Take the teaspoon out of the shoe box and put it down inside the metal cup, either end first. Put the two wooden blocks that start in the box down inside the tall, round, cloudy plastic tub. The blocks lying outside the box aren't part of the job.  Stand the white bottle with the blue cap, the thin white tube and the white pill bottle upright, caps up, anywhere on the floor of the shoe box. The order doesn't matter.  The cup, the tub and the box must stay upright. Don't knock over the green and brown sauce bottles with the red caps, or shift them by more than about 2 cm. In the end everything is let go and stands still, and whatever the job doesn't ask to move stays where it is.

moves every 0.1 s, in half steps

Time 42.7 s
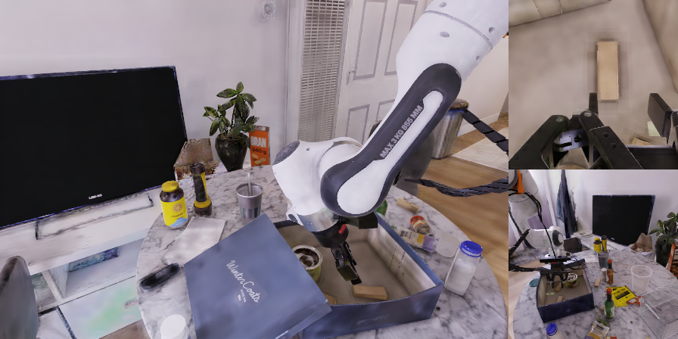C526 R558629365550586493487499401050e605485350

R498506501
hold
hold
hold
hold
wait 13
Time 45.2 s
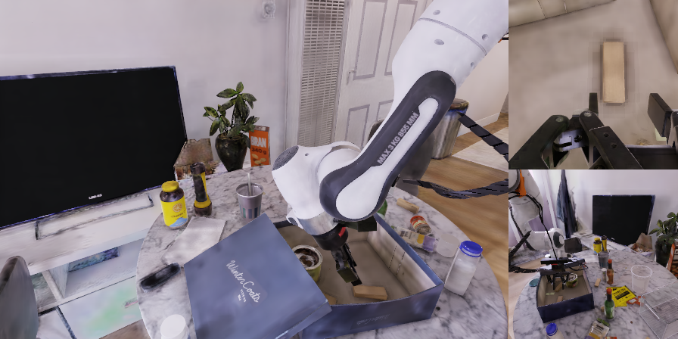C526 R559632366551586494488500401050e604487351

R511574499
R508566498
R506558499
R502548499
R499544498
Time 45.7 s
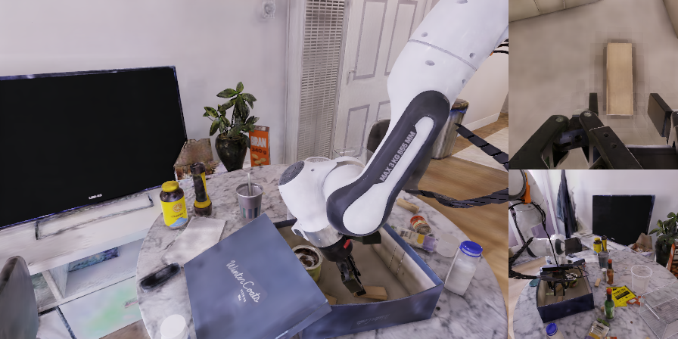C526 R563640366551585493488499401050e602490353

R499540498
R496538497
R495532498
R493528499
R490524498
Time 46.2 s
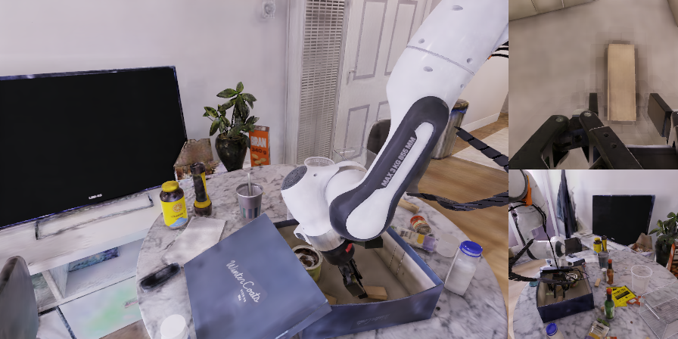C526 R564643366551585493488499401050e602491353

R488522499
R488522499
R493520499
R495516498501500502460
R496508500500500500460
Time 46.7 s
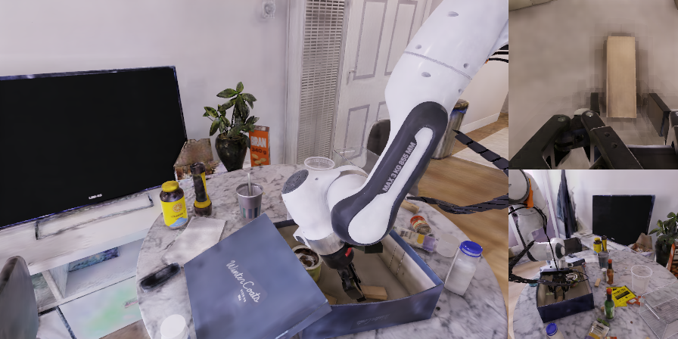C526 R563645365550586494488500401043e601493354

R495502503500500500460
R495498504500500500462
R494498505500500500471
R497498504500500500475
R498498501500500500475
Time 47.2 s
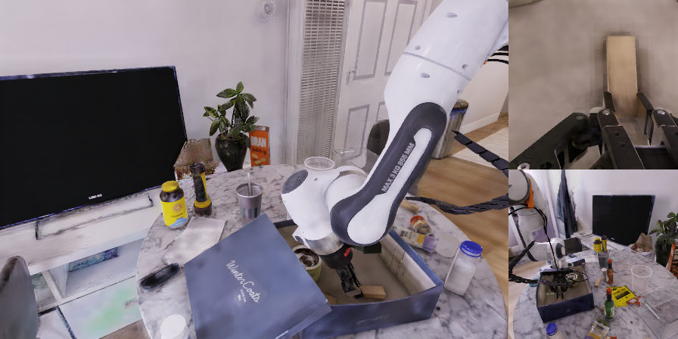C526 R562645366550587494488500401025e601493354

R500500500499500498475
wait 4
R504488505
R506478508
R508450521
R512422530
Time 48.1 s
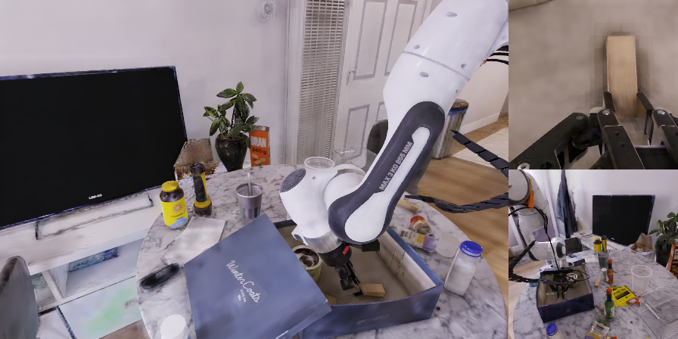C526 R562644368550586495488501401025e602492354

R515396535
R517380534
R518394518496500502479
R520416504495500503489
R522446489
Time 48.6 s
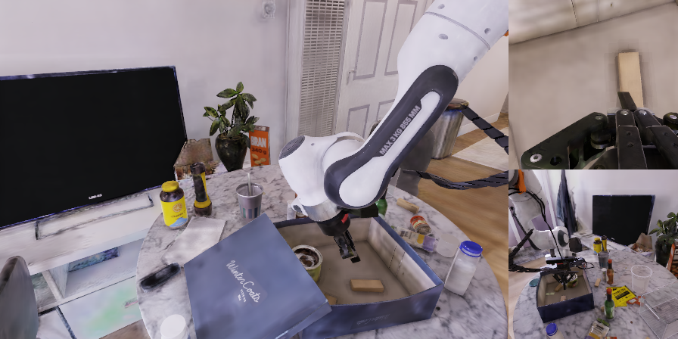C526 R562629376550586496488503401000e607484352

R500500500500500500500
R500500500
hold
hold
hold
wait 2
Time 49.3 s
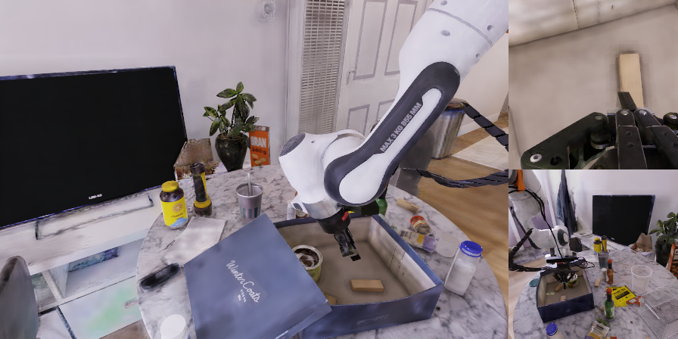C526 R562628376550586496488503401000e608484352

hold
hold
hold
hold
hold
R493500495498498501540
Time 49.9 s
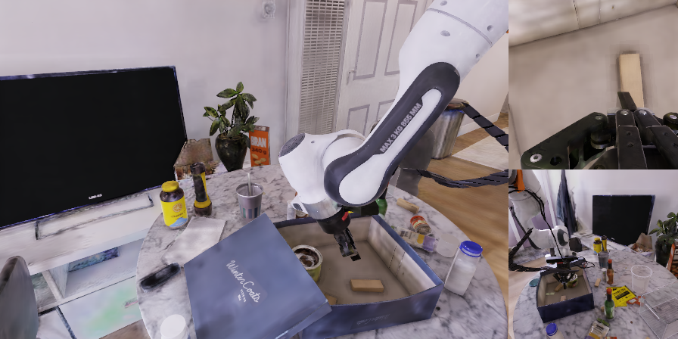C526 R562628376550586497489503401001e607484351

R486504489498498501540
R477508485498496501540
R472512480496494502539
R472514480496494500530
R474516484496496500521
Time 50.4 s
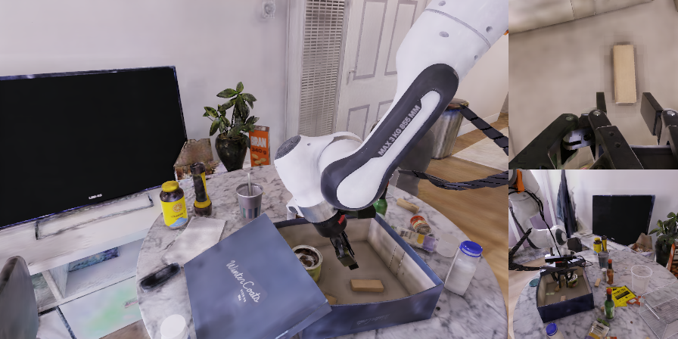C526 R559628374550587498491503400042e606485350

R477516485496496500512
R484512490
R486512489
R486510489495498498500
R483512488495496498500
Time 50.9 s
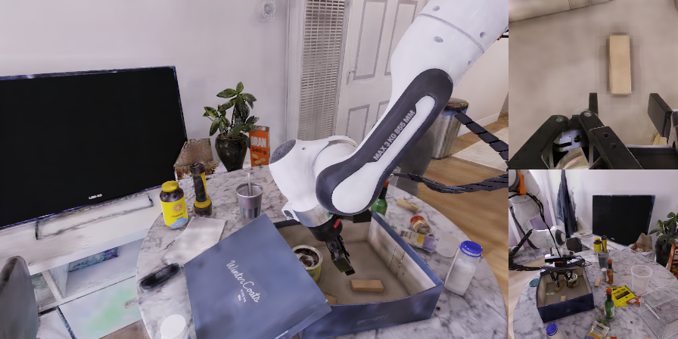C526 R556630372550587498493502400050e604486350

R485510487
R488508490
R494506492
R496506495
R497504495
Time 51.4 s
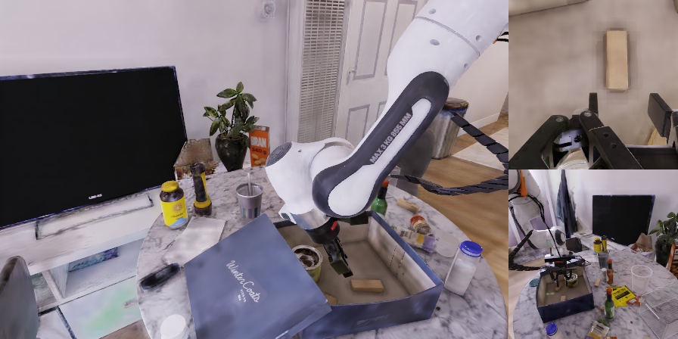C526 R555631371550586498494502400050e603487350

R498504496
R498504496
hold
hold
hold
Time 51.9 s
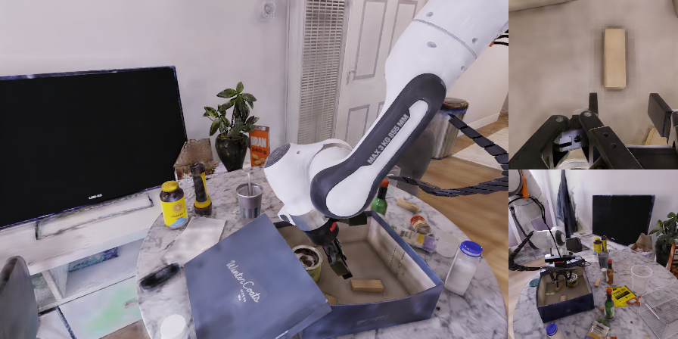C526 R554631371551586497494500400050e602488351

hold
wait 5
R509512500
R515524499
R527544500
R536560500
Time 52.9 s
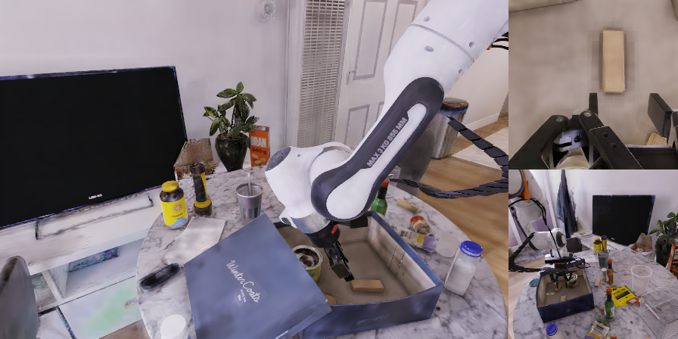C526 R556634370552586496494499400050e602490352

R535562503
R531558505504500505500
R525548506505500506500
R521540506507500505500
R516530506507500505500
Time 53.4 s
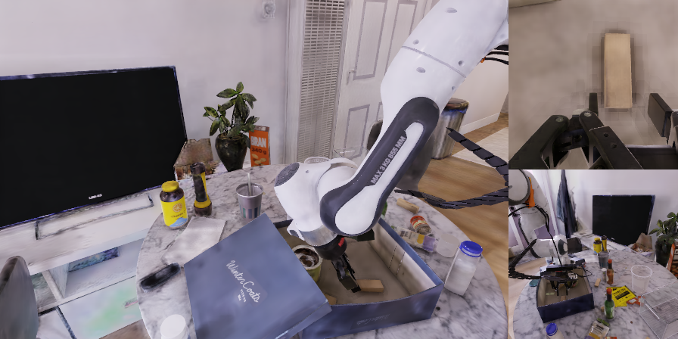C526 R561642370552585495494497400050e601493354

R513526505507500505500
R509518505507500505500
R507514505506500504500
R505510506506500504500
R505508506506500504500
R505508506507500505500
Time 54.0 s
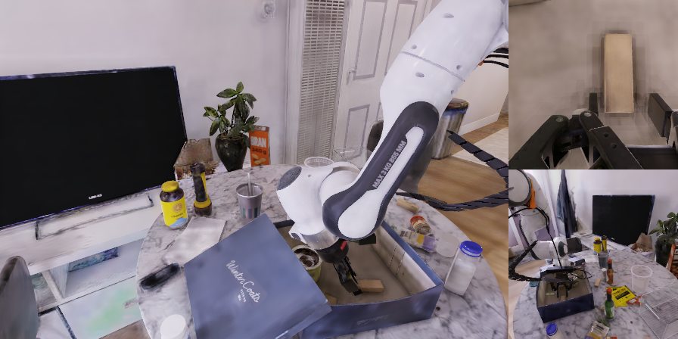C526 R562644370552586495494497400050e601494355

R505508506507500505500
R505506506506500504460
R505502502504500503460
R503496501503500501460
R501494502503500501462
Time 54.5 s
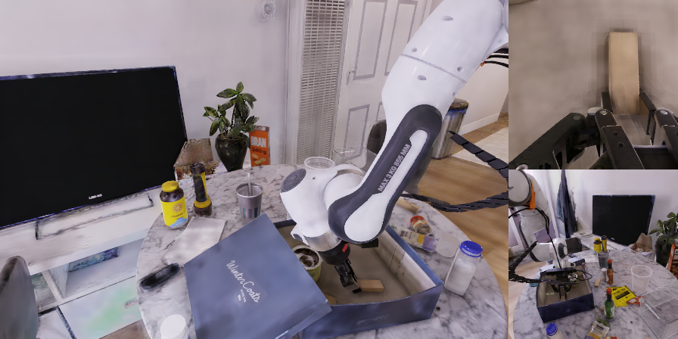C526 R562646371550587497494500400027e601494355

R500494500502500499471
R500494500500500500475
R500494500500498500475
R500494500500498500475
R500496500
hold
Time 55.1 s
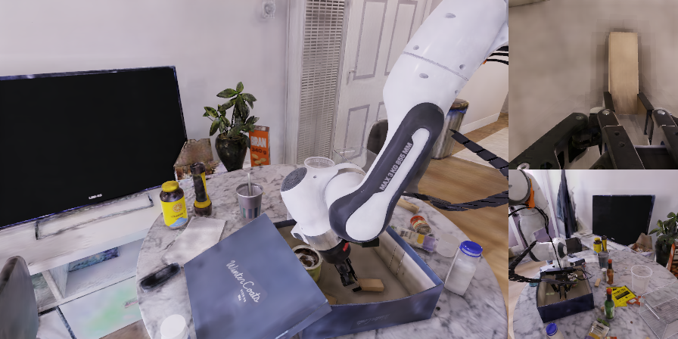C526 R562645371550587497494500400025e601493354

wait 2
R503492505
R503482512
R506452522
R510426531
R516404532
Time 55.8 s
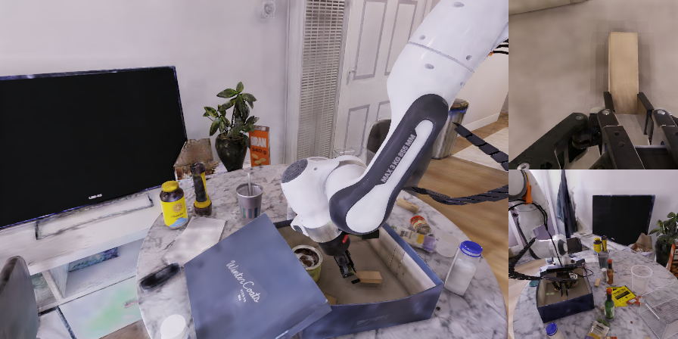C526 R562640374549587499495502400025e603490353

R519390531
R520406517494502496490
R516428506494504496490
R514458491492504497490
R510480484492502497490
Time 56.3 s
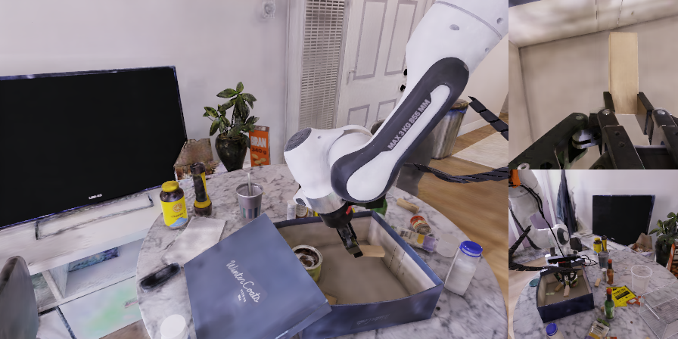C526 R564626380549587501495504400025e609481350

R507492483490502498490
R506496484490502498490
R505496487490504498490
R503496488492504497490
R502496490493502499490
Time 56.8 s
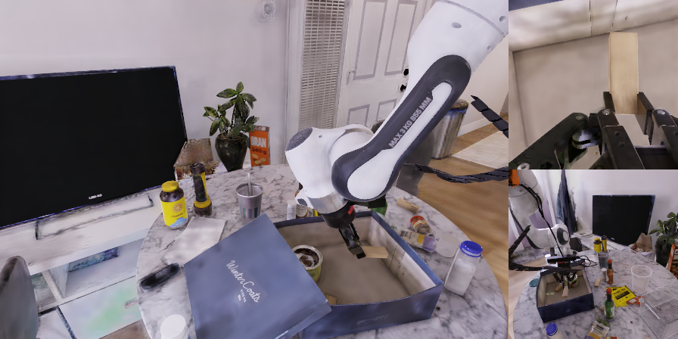C526 R565626379550587499494502400025e610481350

R499496494
R496498497
hold
R496498502
R497498504
R497498504
R497500504
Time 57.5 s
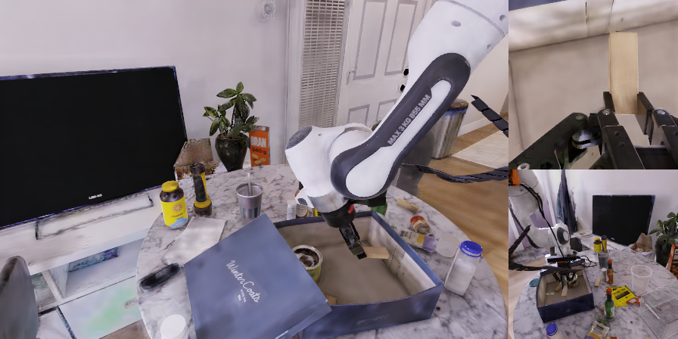C526 R565625378550587497494500400025e610481350

hold
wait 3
R500492509
R500482518502500504490
R501454544501500511490
R504430567502500517490
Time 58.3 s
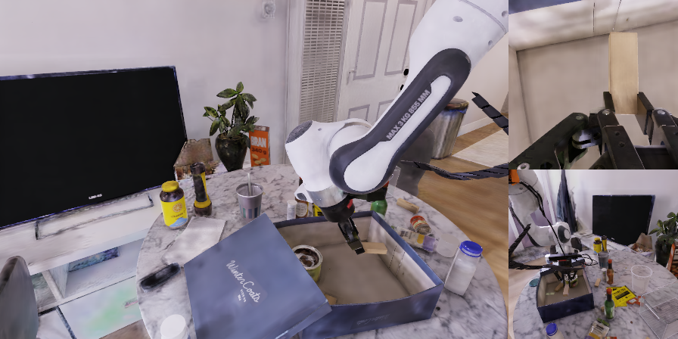C526 R564622381548588497494500400025e612479350

R505410593502500523490
R508402607503500530490
R508406616502500532490
R507416619503498534490
R504436609504498531490
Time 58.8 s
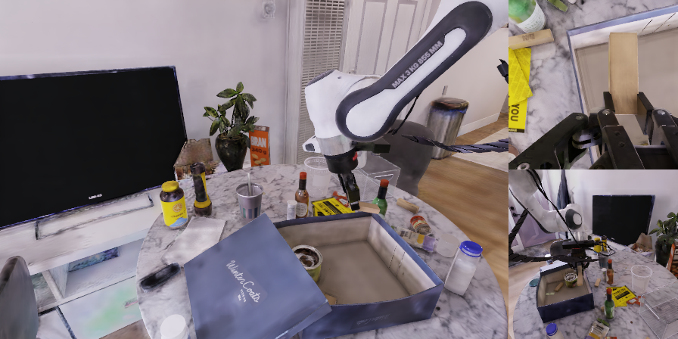C526 R566604403533594497494499400025e623471348

R502454599504498527490
R497468590505498524490
R493484563504498518490
R492488566504498518490
R492488575503498519490
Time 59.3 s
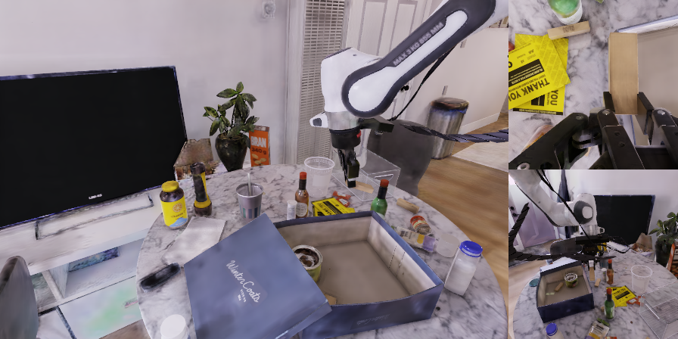C526 R567597418522598498495499400025e628470350

R493486590503500521490
R495492576502500517490
R493502581502500517490
R489508588503500519490
R487512600503500521490
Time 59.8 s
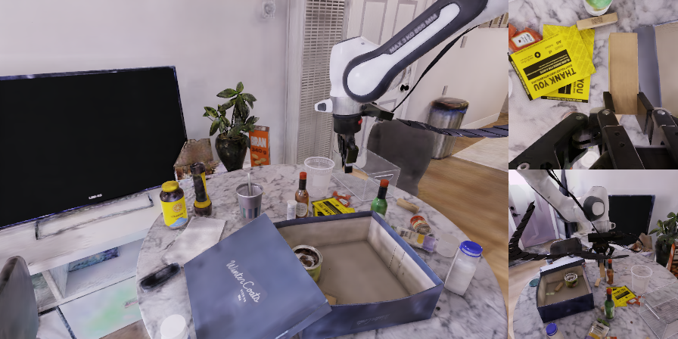C526 R568592431512599499494499400025e631471353

R488514581503500516490
R489516588503500516490
R487518591503498519490
R486516605503498521490
R488518586503500516490
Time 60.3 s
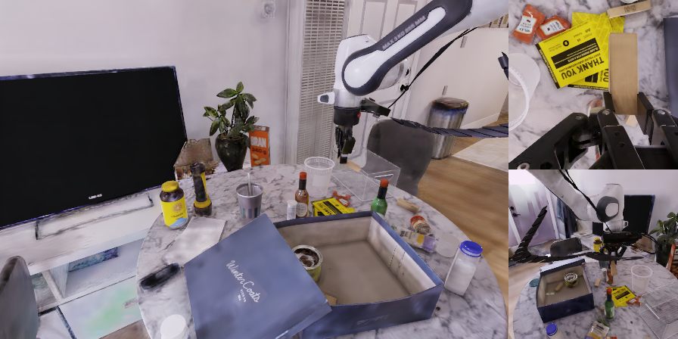C526 R569592446503600499495499400025e632475359

R490518589503500516490
R487518593503500519490
R486516605503500521490
R487518587503500516490
R488520590503500516490
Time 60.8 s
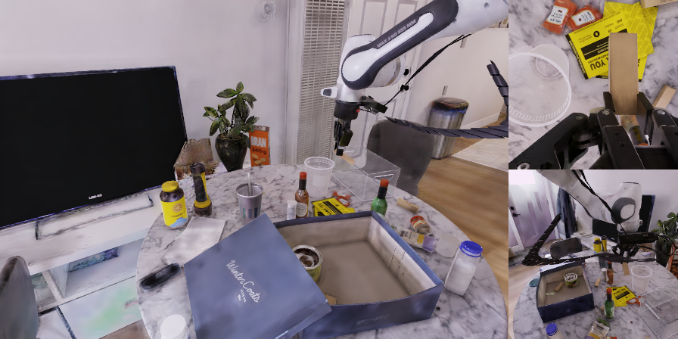C526 R570591460494600500495500400025e633481366

R486520594502500517490
R485516601503500519490
R488516584501500515490
R491518578500500513490
R491518569498500514490
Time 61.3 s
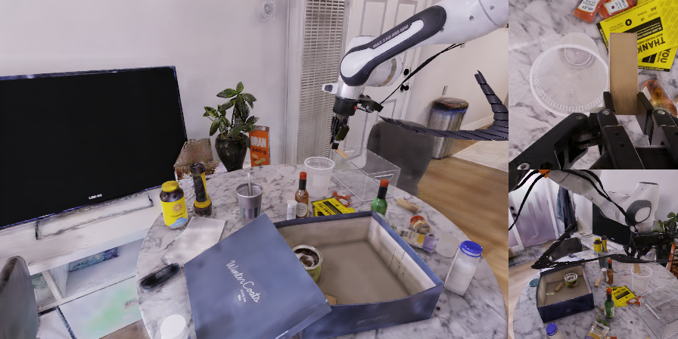C526 R570591474485599502495501400025e635489373

R490518563499500512490
R492518557499500512490
R491518551498500510490
R492518542499500507490
R491518531498500505490
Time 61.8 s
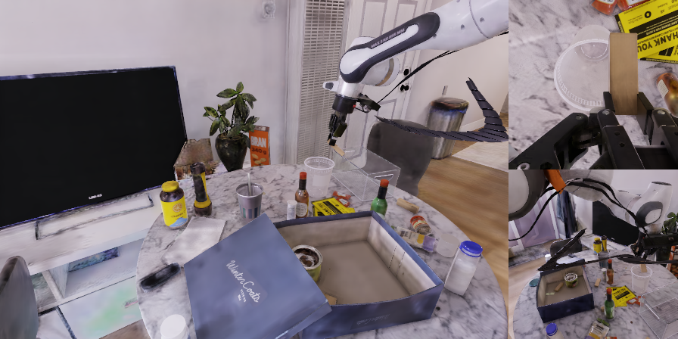C526 R569591482480598502496501400025e635495378

R493518528
R493516526498500505490
R495516527499500507490
R496518529501500506490
R499520525
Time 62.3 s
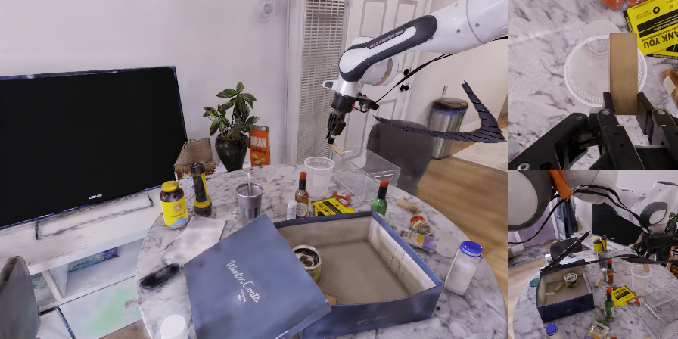C526 R569591486478597502496501400025e635498380

R498520519
R495518513
R495518509
R497518508
R497518508
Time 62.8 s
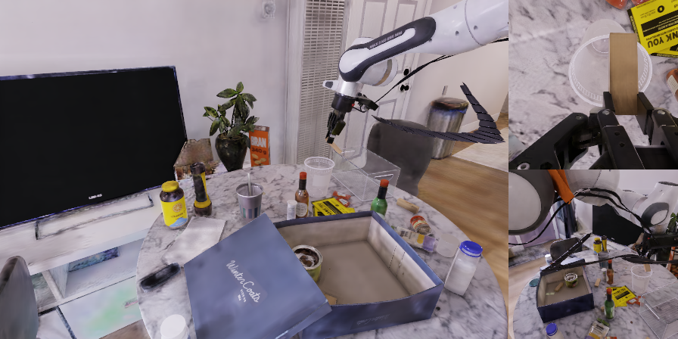C526 R569591487477597502496501400025e635500381

R498518505
R498516505
R498512505
R500506504
hold
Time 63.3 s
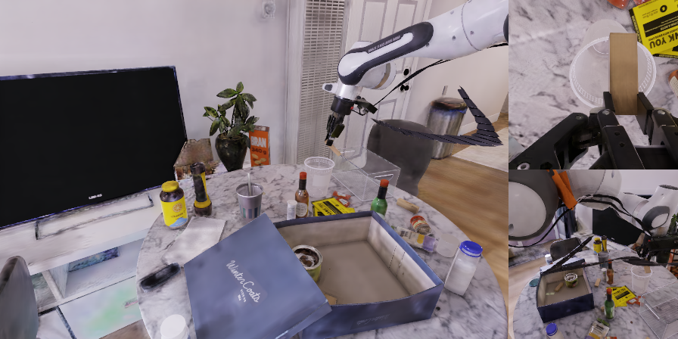C526 R569594488476597501496500400025e635502382

hold
hold
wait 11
R492500497500500504490
R483500497500500509490
R459504498500500522490
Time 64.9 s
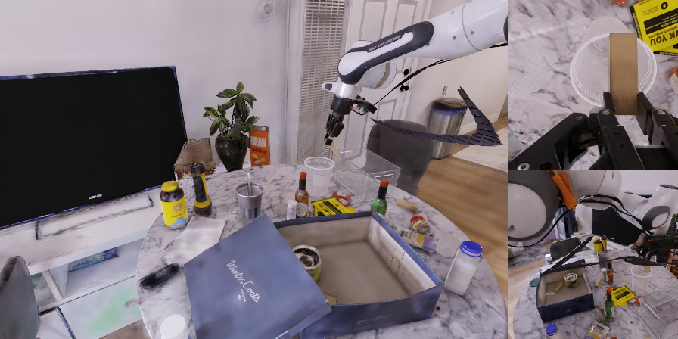C526 R567593488474597501496500400025e635502382

R436510502501502535490
R440542505501502535490
R453572508502502528490
R469596509502502517490
R478604509503504510490
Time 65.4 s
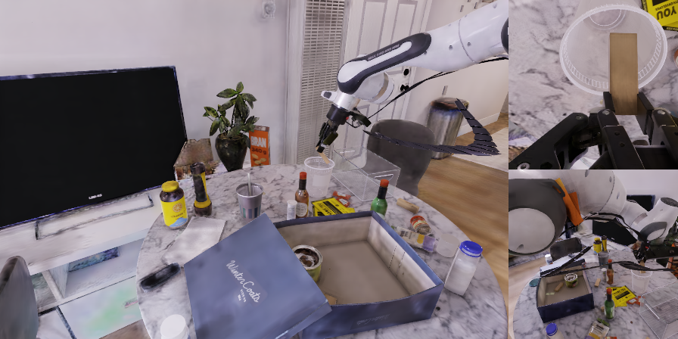C526 R560602487461592500497499400025e637507384

R481598511502504508490
R484586512504504507490
R483562515504504505490
R482548518504504505490
R483540520504502505490
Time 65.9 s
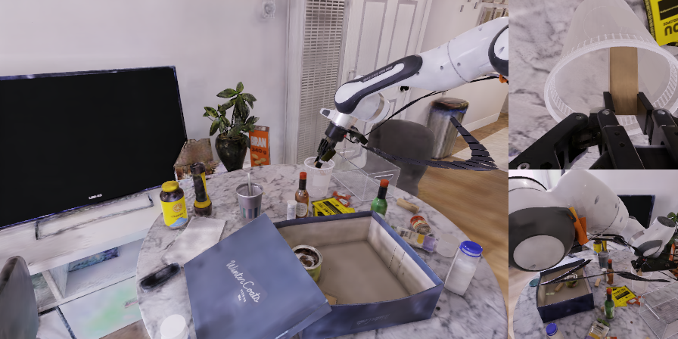C526 R559616486460592499497498400025e636514387

R484534521504502505490
R485534520506504504490
R487532520506504504490
R487530520506504504490
R487526520505502502490
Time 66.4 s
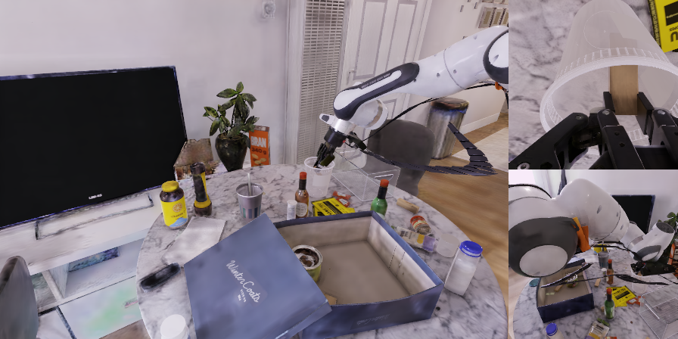C526 R559621486459591499497498400025e636517387

R487524520
R487524520505502502490
R489522519
R491518518505504502490
R492514520505504502490
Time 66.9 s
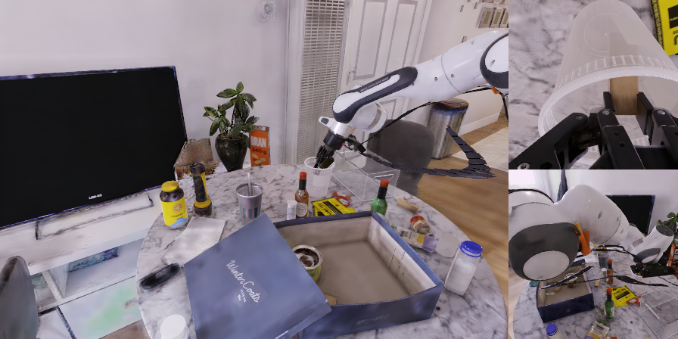C526 R559623486459591499497498400025e636520388

R491510518505504502490
R491510518
R491510518505504502514
R492510515503502501507
R494508510503502501507
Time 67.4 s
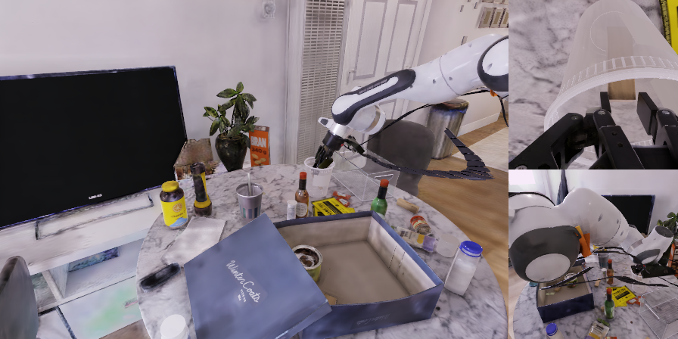C526 R558625488458591501496500400032e635521388

R496504506
hold
hold
R504496500
R504498498
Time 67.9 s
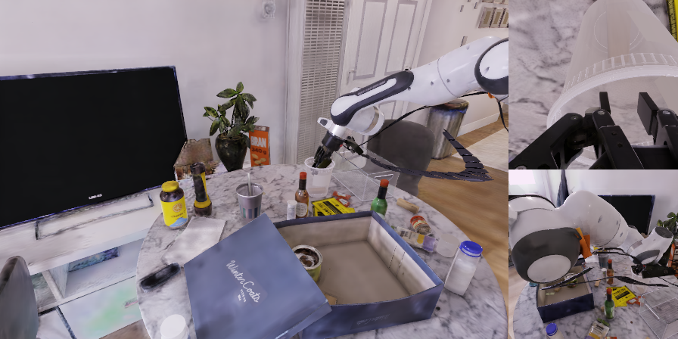C526 R557625489458591502495500400032e634522388

R503498496
R503498496
R503498496
R503498496
R503498496
R503498496
R503498496
R503498496
R503498496
R503498496
R500498496
R500498496
R500498496
R500498496
R500498496
R500498496
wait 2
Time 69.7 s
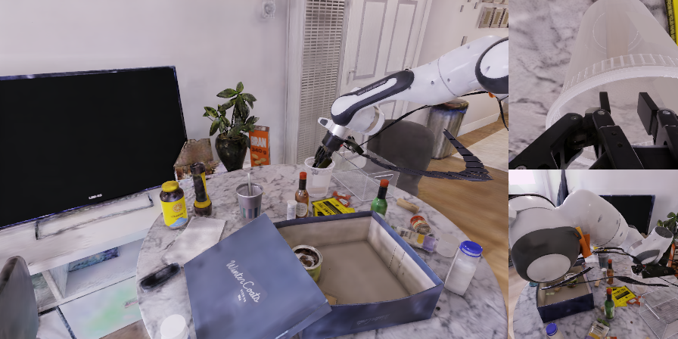C526 R557625488458591502495500400032e634521388

hold
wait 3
R503488501
R506474499
R520438499
R530406497
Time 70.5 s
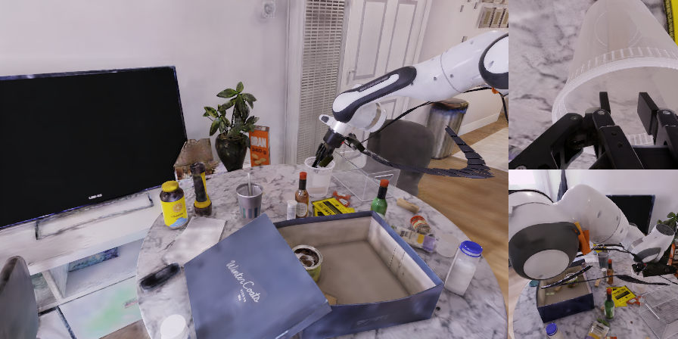C526 R559620489458591503495501400032e636518387

R530388474496502497538
R527384451496504495538
R514418420495506494535
R503452396494508492526
R497480388496510491518
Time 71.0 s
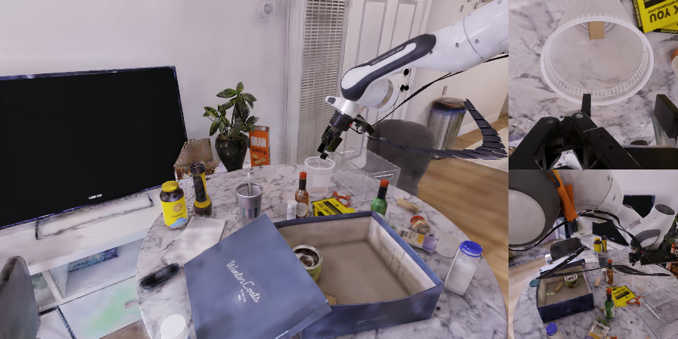C526 R561604481459591502494499400065e639500382

R498496414499510494509
R497498417501512493500
R495496418502514495500
R490492411502514495500
R491488431502510495500
